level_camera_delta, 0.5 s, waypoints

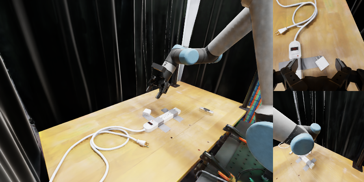R 97 366 711, -50 82 -28, -50 -1 86, 85. Camera 515, 1 44 90, 100 -1 0

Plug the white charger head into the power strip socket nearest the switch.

R474590527485430513500
